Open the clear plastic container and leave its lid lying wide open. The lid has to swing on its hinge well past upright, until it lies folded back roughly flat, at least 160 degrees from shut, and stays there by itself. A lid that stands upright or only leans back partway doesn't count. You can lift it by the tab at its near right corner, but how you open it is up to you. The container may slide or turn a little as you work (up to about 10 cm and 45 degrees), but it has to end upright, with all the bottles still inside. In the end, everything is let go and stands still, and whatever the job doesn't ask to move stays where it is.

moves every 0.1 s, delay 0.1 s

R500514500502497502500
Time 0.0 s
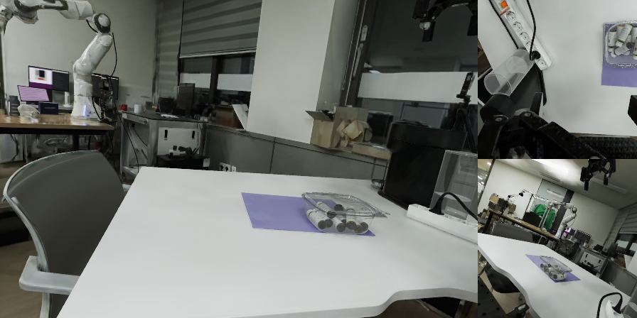C511 R606453396524594525403524502088e592392259

R500528501504493504500
R500542501506489506500
R500549499508487507500
R499549497508487508500
R497547496509486508500
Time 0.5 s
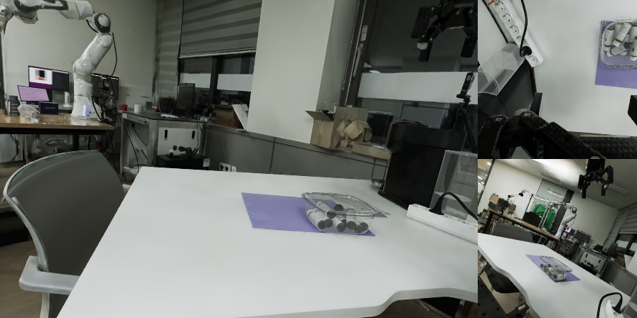C511 R607467398517593532402520494088e594392259

R496546497509486509500
R495545497509486509500
R495545498509486509500
R495545498509486508500
R496545500509486508500
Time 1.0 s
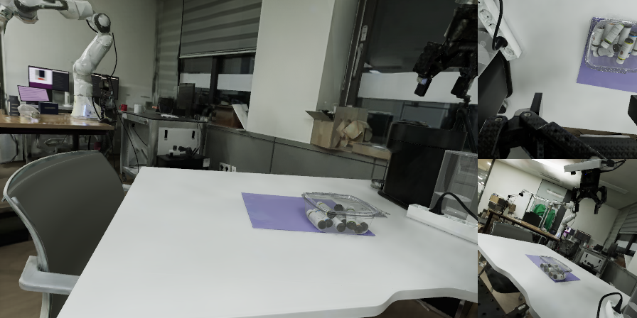C511 R607483398504591541402512482088e599393258

R497547501509486508500
R498548503509486507500
R499548504509487507500
R499548504509487506500
R500548504508487506500
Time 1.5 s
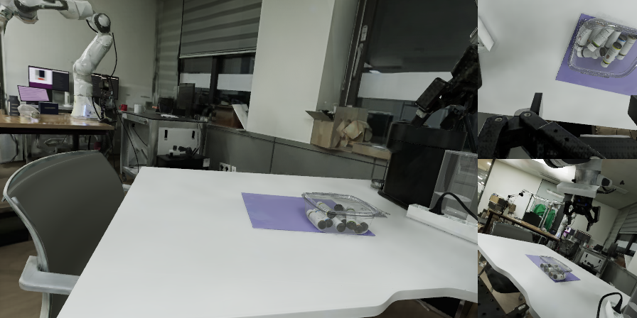C511 R606503397485585550406504465088e611394266

R500548504508488505500
R500547504508488505500
R499547504509487506500
R497544503509487507500
R495530503508490507500
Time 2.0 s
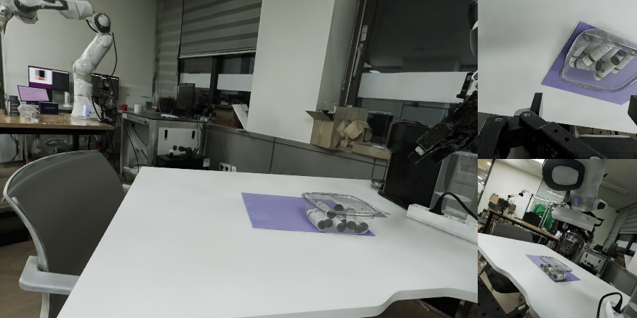C511 R607522397473581553412502452088e630400278

R494525505508491507500
R496520508508492506500
R498519509507493505500
R498517509507494505500
R499513509506495504500
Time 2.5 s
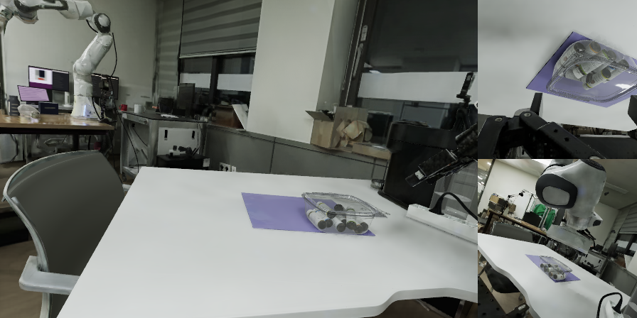C511 R606532396463576554417499444088e646411282

R499511509506495503500
R500509509505496502500
R500508509505496502500
R501508508505497501500
R501509508505497501500
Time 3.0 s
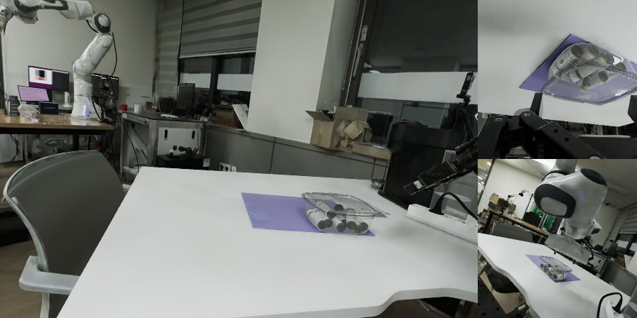C511 R606536397458573554420498441088e653418282

R501509507504497501500
R501506507504498501500
R501503507504499500500
R502501507503499500500
R502500507503499499500
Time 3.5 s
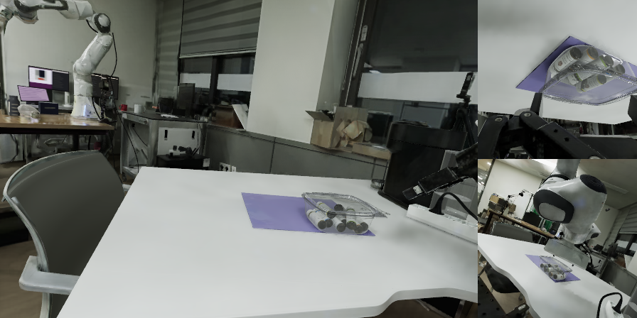C511 R605538397456571555421497439088e656421283

R502500507
R502501506
R502501505
R501501504
R501500502
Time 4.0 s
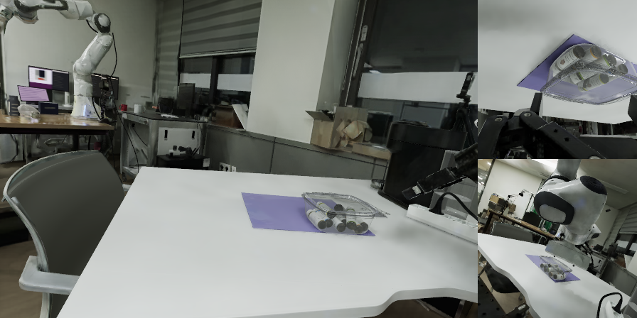C511 R606538398456571556421500438088e657422283

hold
hold
hold
hold
R500511500500500500460
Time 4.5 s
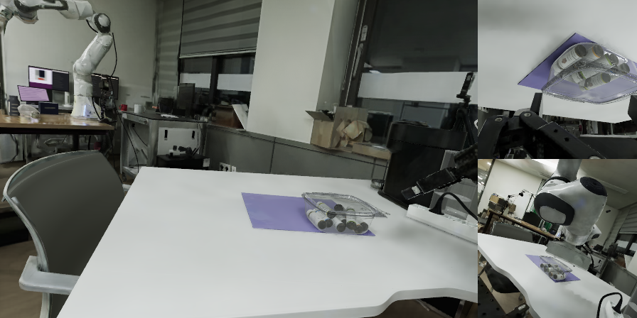C511 R606538399456570556421500438088e657423284

R499522500500500500460
R498535500500500500460
R497543500500500501460
R496543502500500502460
R497541504501500502460
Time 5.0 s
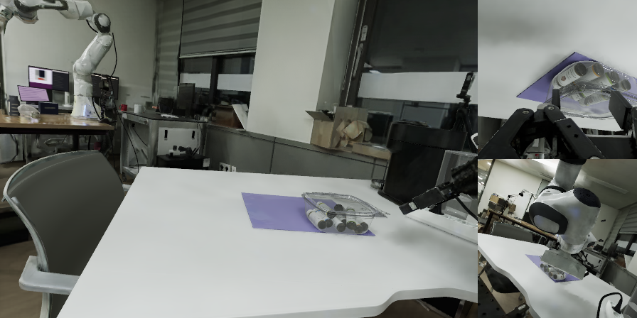C511 R606550397457572555421500438046e661430289

R497532507501500502460
R497525508501500501464
R497516509501500501474
R498510508501501500484
R498504508501501500493
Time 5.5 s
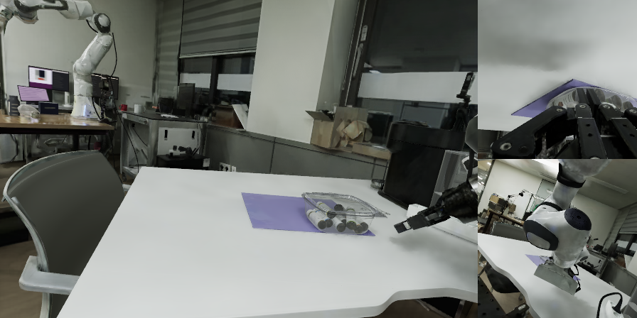C511 R605560398456571555421499438000e665439295

R497500508
R497497509
R497494509
R497492509
R496490509
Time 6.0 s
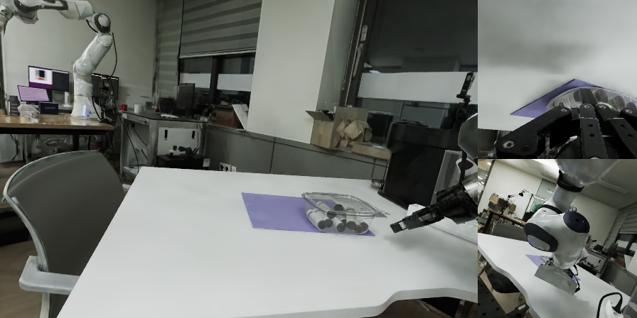C511 R603560400456570556422500438000e665441297

R496487509
R496486510
R496484509
R497483509
R497481508
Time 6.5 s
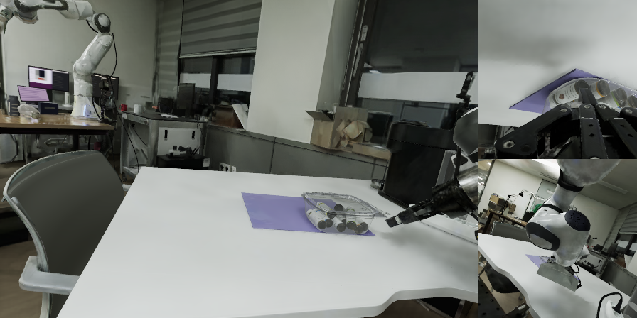C511 R601557403455569557422501437000e664440299

R497479508498502500500
R497473507497502499500
R496467506497501499500
R493461508496501499500
R490457509495500499500
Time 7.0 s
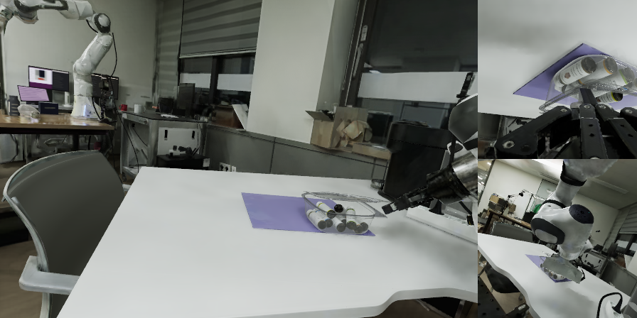C511 R600549408456568559421502438000e661435299

R487456514495500500500
R486455518495500499500
R486461524495501499500
R485468529494501499500
R487477527494501499500
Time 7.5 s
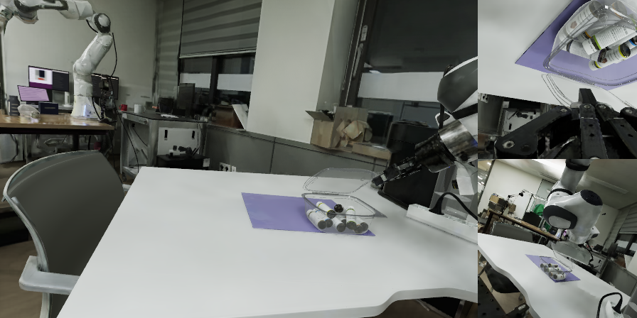C511 R594534417455567559421502438000e655426302

R485482531495501499500
R485484536495501499500
R488487532495501500500
R489489534495501500500
R491491532496501499500
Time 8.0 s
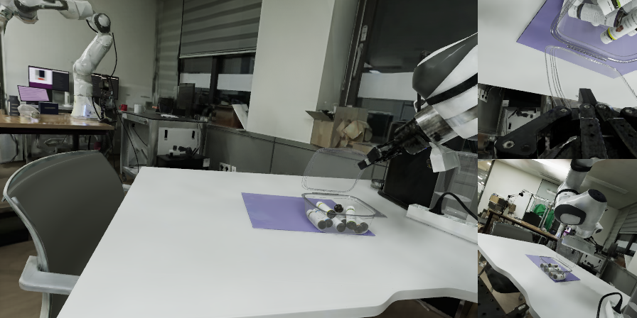C511 R588528430455568558422501438000e648422310

R493493530496501499500
R495494523496501499500
R496494519495501500500
R497493516495501500500
R498493514496501500500
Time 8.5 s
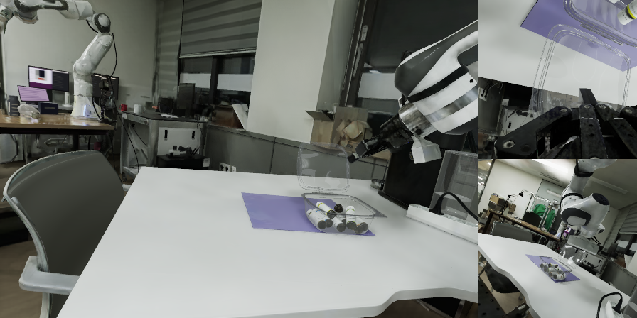C511 R586526439455568558422501438000e643422317

R498492512496501500500
R497493510496501500500
R497493508496502500500
R497494508496502500500
R497493508496501500500
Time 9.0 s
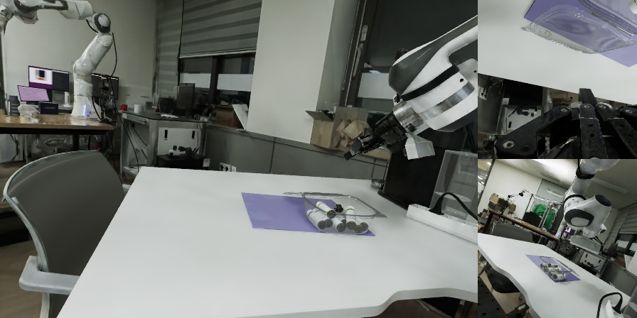C511 R585525444455568558422502438000e642422320

R498494506496501500500
R499494503496501500500
R500495501496501500500
R500496499495501500500
R500496498495501500500
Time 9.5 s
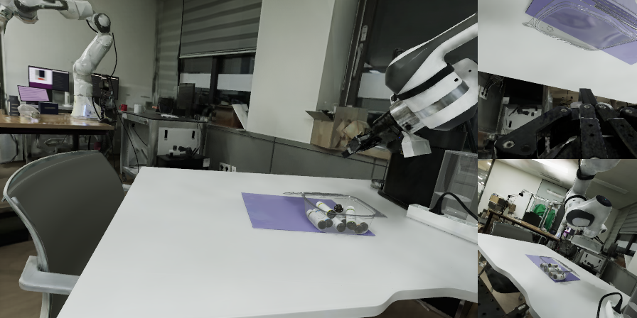C511 R584525446455568558422502437000e640422321

R500496498496502500500
R500495499497501499500
R500496498
R500498498
hold
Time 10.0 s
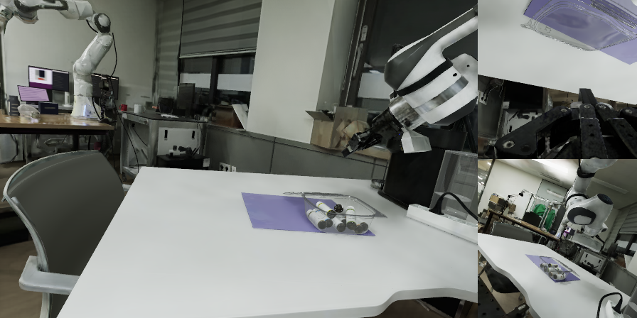C511 R584523445456570556421500438000e638420321

R501502499
R500503499
R499503499
R498502500
R497501500
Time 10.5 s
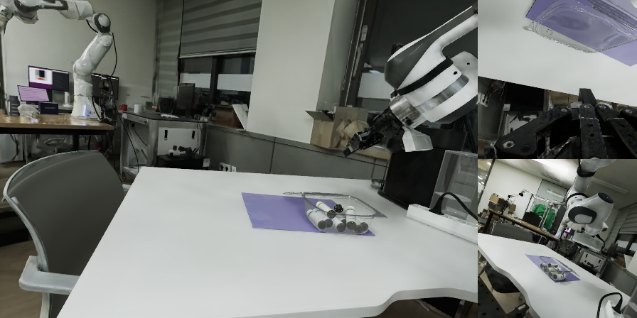C511 R584523445457571555421500438000e637419320

R498501500
R498501500
hold
hold
hold
hold
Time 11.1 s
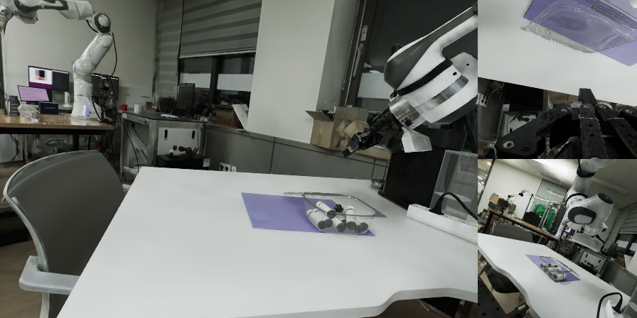C511 R584524445456571555421499438000e638419321

hold
R501498501
R501498501
R507487493497500497540
R513477485494500495540
R520465475490500492540
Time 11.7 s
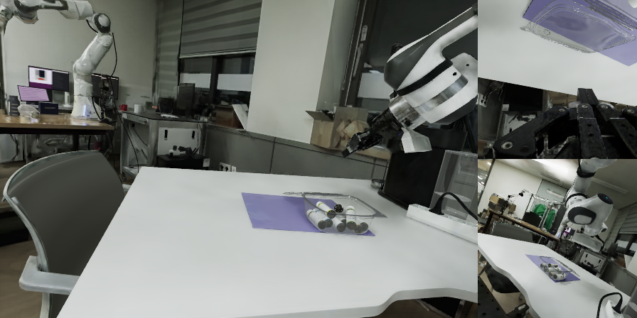C511 R584523445456571555422499438013e636416318

R526458467486501489540
R526462464485502488540
R524470464486503488540
R516484470489503490540
R510495477492503493539
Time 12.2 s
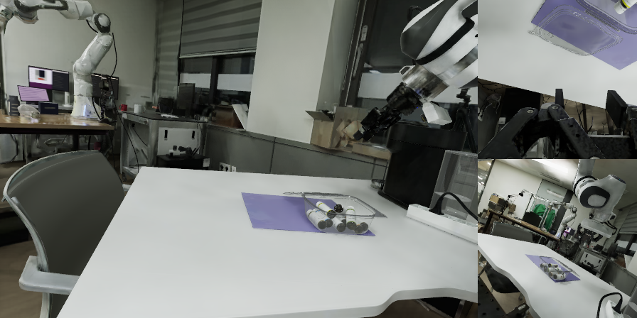C511 R591508438462580546423500436059e628405309

R506502483494503496530
R503504487495503498521
R503503490496503500511
R503502491496503500500
R503500493497502500500
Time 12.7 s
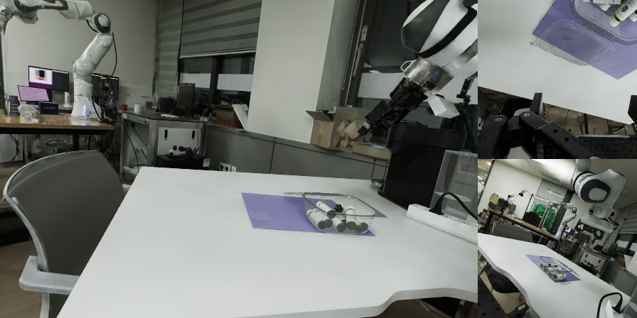C511 R592509435465583544422500438089e623401306

R501499496
R500499498
hold
hold
hold
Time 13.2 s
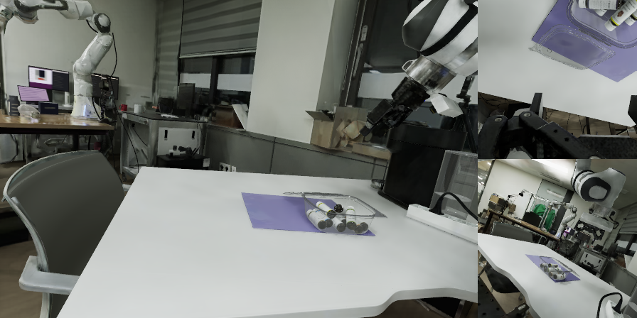C511 R593509434466584543421499439089e621400305

hold
hold
hold
hold
hold
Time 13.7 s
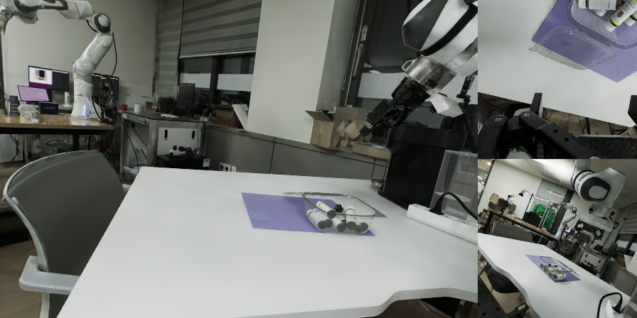C511 R593509434466584543421499439089e621400305

hold
hold
hold
hold
hold
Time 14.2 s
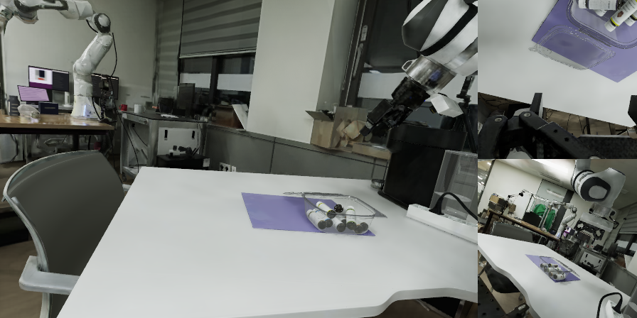C511 R593509434466584543421499439089e621400305

hold
hold
hold
hold
hold
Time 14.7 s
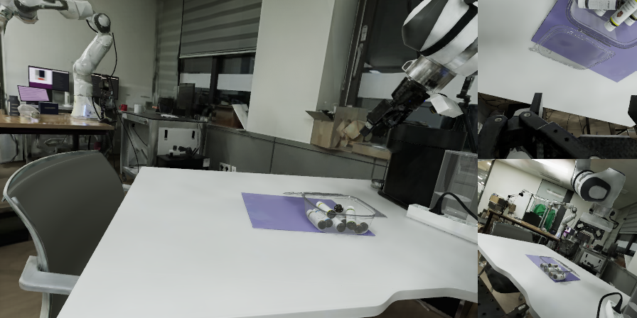C511 R593509434466584543421499439089e621400305

done
